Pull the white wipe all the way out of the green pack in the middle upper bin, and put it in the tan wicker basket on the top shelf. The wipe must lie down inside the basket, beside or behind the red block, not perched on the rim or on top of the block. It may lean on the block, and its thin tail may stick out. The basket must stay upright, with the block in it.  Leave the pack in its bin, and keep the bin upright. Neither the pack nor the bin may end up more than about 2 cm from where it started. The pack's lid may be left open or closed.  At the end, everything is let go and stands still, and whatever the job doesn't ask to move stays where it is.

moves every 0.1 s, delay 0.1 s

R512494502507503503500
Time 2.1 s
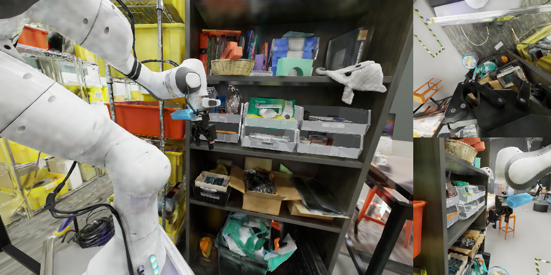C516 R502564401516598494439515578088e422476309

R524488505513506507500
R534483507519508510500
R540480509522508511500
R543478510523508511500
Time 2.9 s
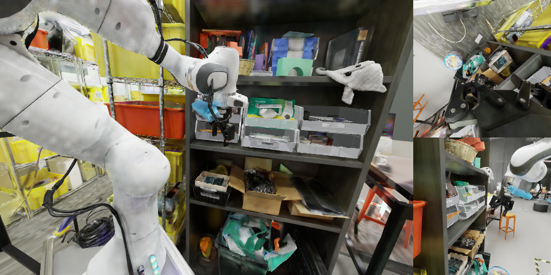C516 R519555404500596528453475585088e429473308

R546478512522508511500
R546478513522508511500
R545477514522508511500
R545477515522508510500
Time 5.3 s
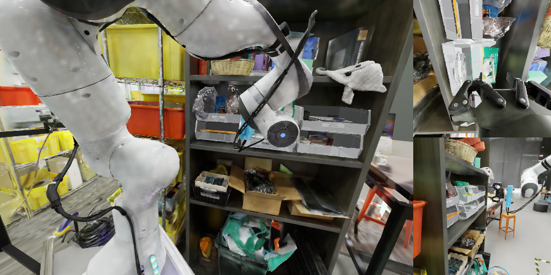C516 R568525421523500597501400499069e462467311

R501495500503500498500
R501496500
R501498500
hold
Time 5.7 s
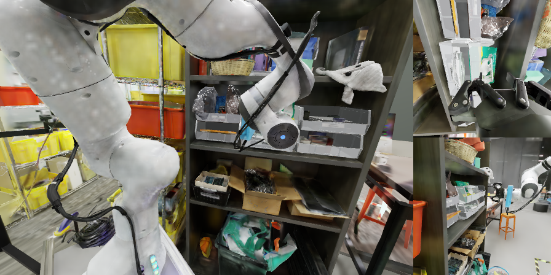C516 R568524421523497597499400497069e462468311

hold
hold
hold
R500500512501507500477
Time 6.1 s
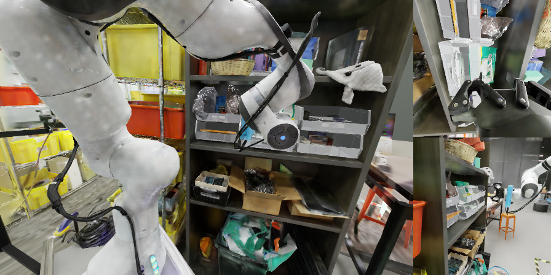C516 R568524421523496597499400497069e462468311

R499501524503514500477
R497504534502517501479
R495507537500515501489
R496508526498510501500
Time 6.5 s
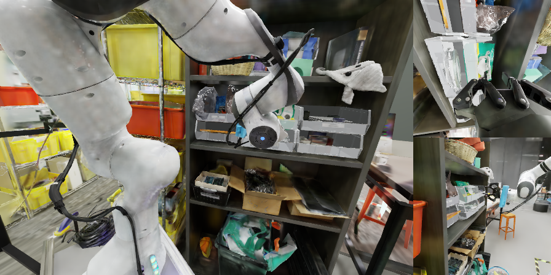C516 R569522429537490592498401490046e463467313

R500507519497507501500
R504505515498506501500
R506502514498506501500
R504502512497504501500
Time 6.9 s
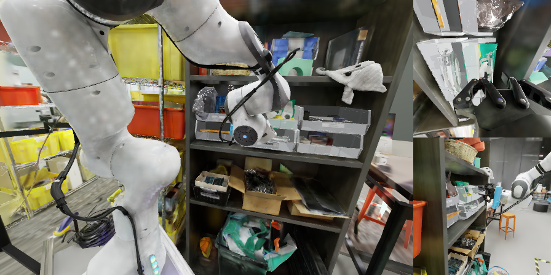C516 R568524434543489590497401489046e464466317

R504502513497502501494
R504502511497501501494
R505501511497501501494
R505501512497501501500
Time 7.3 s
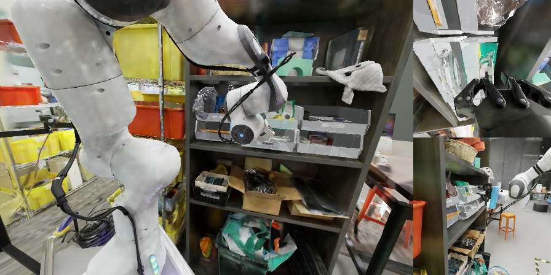C516 R570524437545489589497401489041e465465320

R505501512497500501500
R504501511497500501500
R503501509497500501460
R502501506498500502460
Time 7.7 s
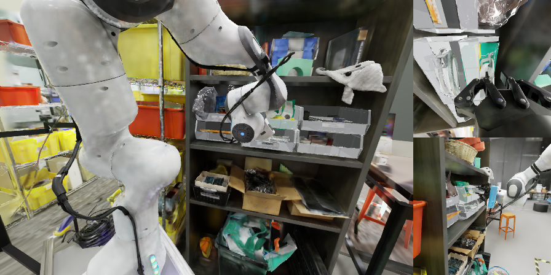C516 R571523440545490589496401490039e466465323

R501501505498500502462
R500501504498500502472
R500501504498500502482
R499501504498500502491
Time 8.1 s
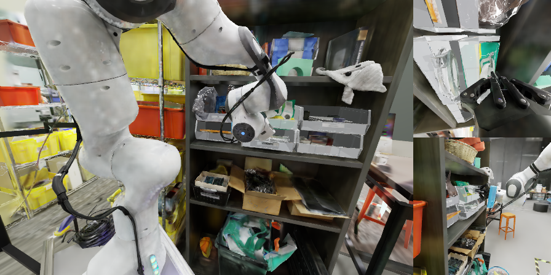C516 R571524440545490589496401491006e466465324

R500501503
R500501502
hold
R500502500
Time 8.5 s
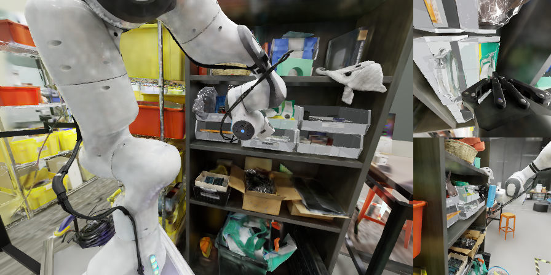C516 R571523441545491589497400492001e466465324

R500502499
R499502499
R500502499
R500502499
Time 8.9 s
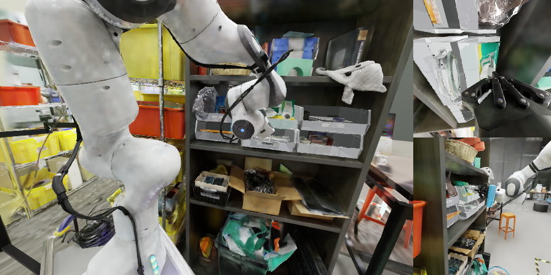C516 R571523441545492589498400492002e466465325

R500502499
R498498493
R496494487
R492491477
R488489468
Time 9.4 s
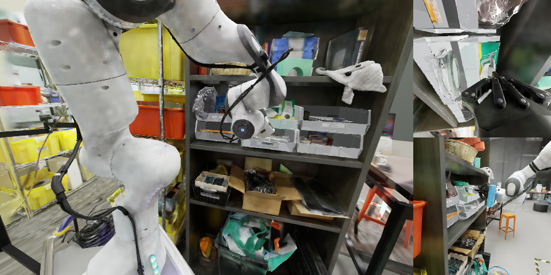C516 R571523441546493589498400493001e465465324

R484485458501498500499
R482483452
R480479447500496500499
R480477445499494500498
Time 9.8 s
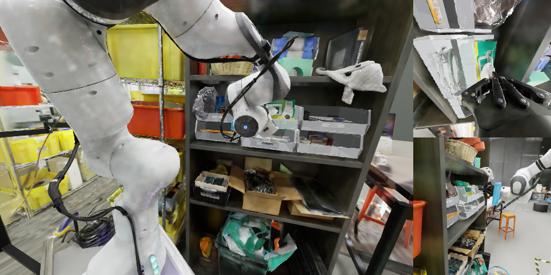C516 R570519431544495590499400494002e460467314

R480479454500494500498
R479469455500491500498
R477464455499487500499
R479454456497485501499
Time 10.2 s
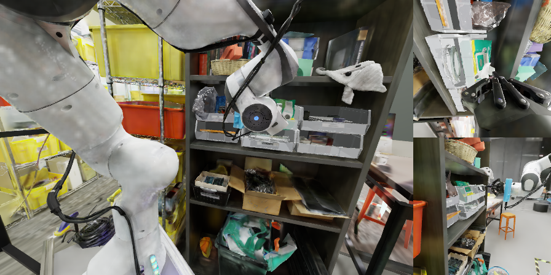C516 R568514419539499592500400499001e454471302

R481445458497484501499
R485435469496484502499
R487429480496484502499
R490427491494483503499
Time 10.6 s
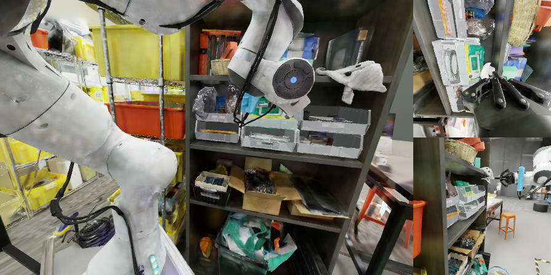C516 R565497406525505597501400505001e446476293

R493428498492482504499
R496429502490482504499
R499431503489482504499
R500434507488482504499
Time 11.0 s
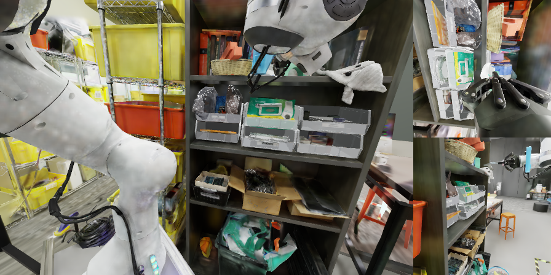C516 R562473404510511599502401511001e446475295

R500435511487481503499
R498436518487480502499
R495437524486480501499
R492438529485480500499
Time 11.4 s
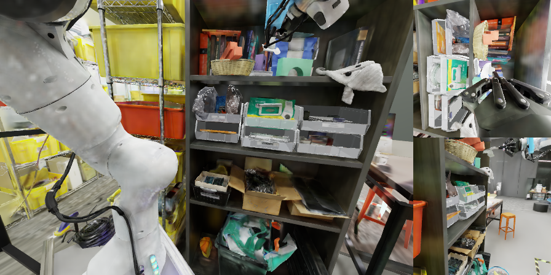C516 R559451407492520598502402520001e455470304

R490438531484480499499
R495458523487486498499
R498477515490492497499
R498492507493496497499
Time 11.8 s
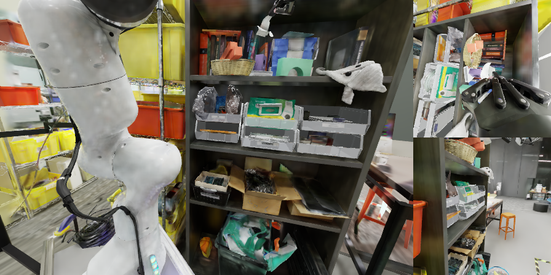C516 R557434416476531592498405531001e469466320

R498497498496497499499
R497498492499497500499
R497498490500497500499
R497499492
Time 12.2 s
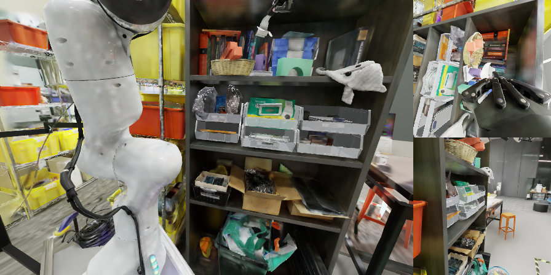C516 R557433417476535591496406535001e472466325

R497500496
R498501500
R499501502
hold
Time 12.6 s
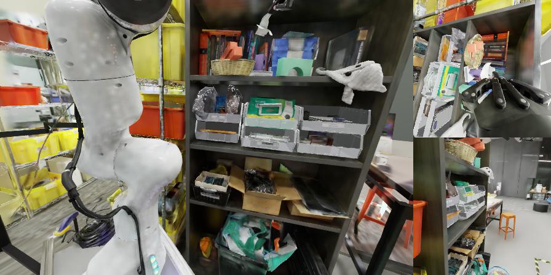C516 R556433416474534590496406535001e472466325

hold
hold
hold
R499502504502496493499
R497502509503493487499
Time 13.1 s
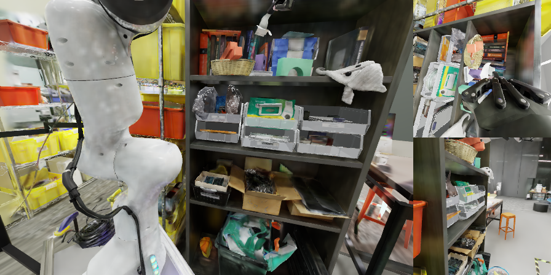C516 R556433416474534590495406534001e472466325

R496503514504490482499
R495504517505489480499
R495503518505489479499
R495503517505489479499
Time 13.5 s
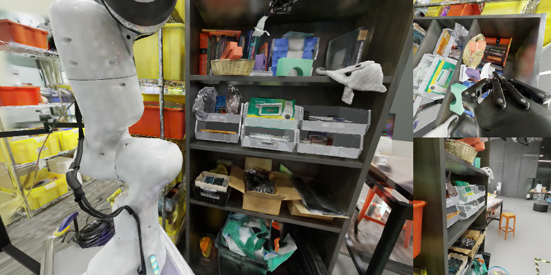C516 R555434419471534589476407528001e473466326

R495502516505488478499
R496502515505488478499
R496503516505489478499
R497503517504489477499
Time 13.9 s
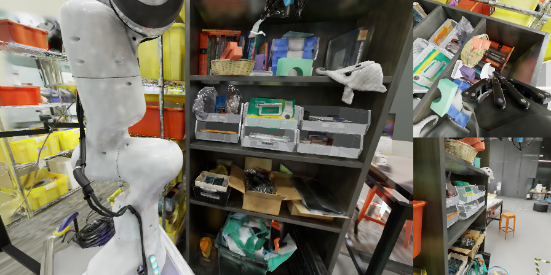C516 R552435424467535588453413517001e475466330

R496503517504489477499
R497503516504489477499
R497503516505489477499
R498504516505490477499
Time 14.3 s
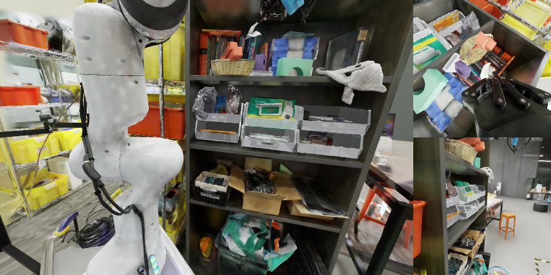C516 R550435430463537585432427502001e476466337

R498504517504490477499
R498504516504490477499e500504539
R500506516504490477499
R503509517503491477499
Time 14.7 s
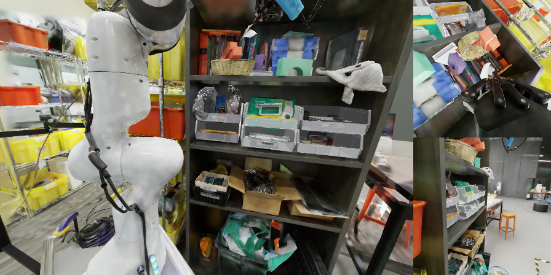C516 R547434434460538583420442488001e476466344

R505514516501492478499
R506515513501492479499e506505517
R505518509499493483499
R504520505498493486499
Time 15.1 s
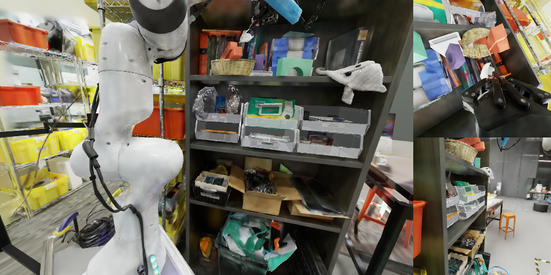C516 R545438440460544581411461477001e476468352

R505526501494494489499
R505531499491495490499
R507533498490497492499
R507532498490498493499
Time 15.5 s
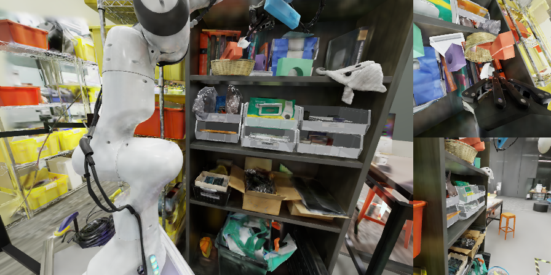C516 R544444442459551576409470471001e477469355

R506527497492498494499
R506518496494499496499
R505515496495499497499
R505513495495500497499
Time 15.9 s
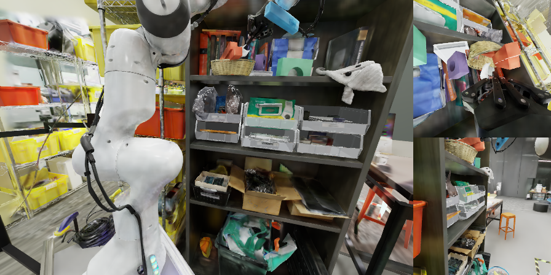C516 R544451444459558570409472470001e477469358

R506514495495500497499
R506514495495500497499
R505514496495500497499
R505514496495500497499
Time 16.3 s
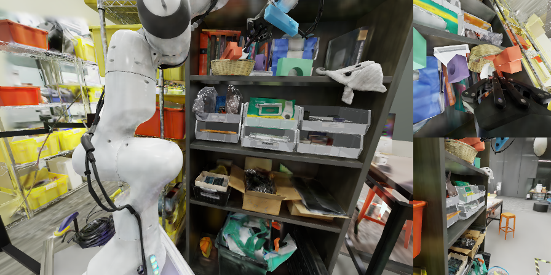C516 R544454444459561568409472470001e477470359

R505512496496500497499
R504508496497500498499
R505506495
R505504494
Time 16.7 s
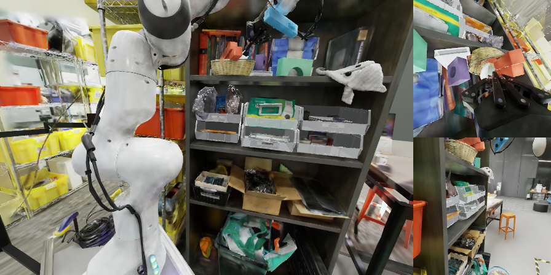C516 R544457444459563566409473469001e477470360

R505503494e501498493
R506503494
R505501495
R504498497
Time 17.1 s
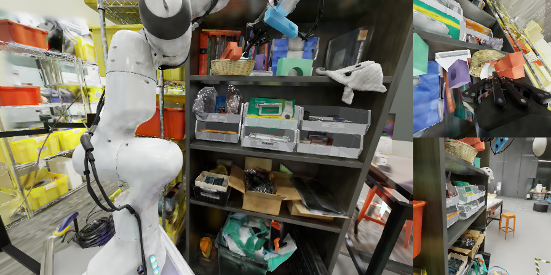C516 R544458443459565565409473470001e477470359

R503497499
R502497501
R501498502
R501500502
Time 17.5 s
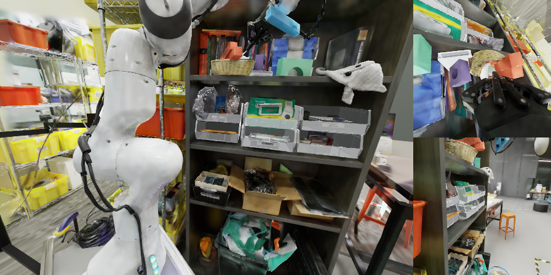C516 R545457442460564565408474470001e478469358

R501501501
hold
hold
hold
R500501500500501500523
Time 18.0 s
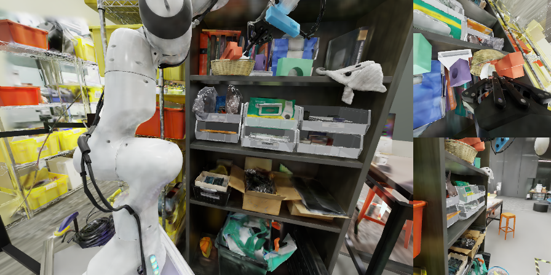C516 R545457442460564566408474470001e478469358

R500501500500500500523
R499500500500500501520
R498499500501500501511
hold
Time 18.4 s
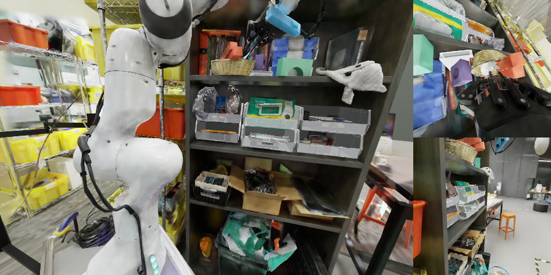C516 R546457442461565566408474471023e478469358

hold
R503490493503500502500
R508481486506501504500
R511473478509503505500
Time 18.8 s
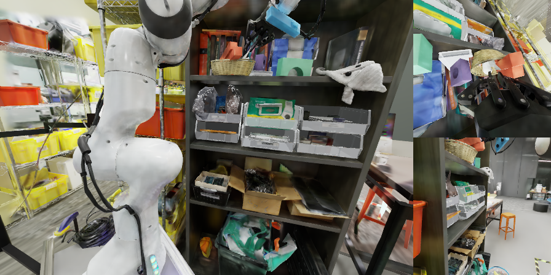C516 R546456442461563567408474470024e478469357

R512471471509504506500
R509470466510504507531
R506470463511505508531
R502476466511504507540
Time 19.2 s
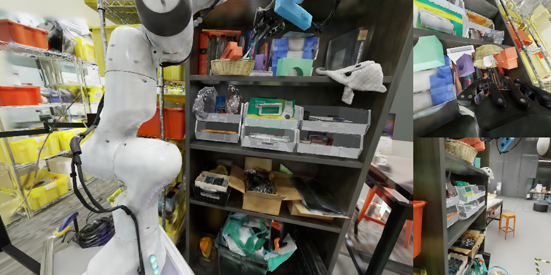C516 R551447433462553576408472474035e478468352

R501481473510504506540
R499487481508503505540
R497491487506502505534
R497493490505501504525
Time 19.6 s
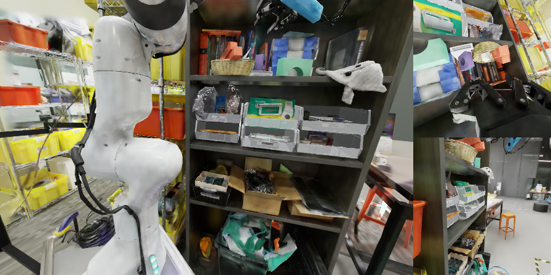C516 R553443425464546581408471476066e477466344

R497493492504501503516e496498479
R498493493504501503507
R499493492503502502500
R500495492502502502500
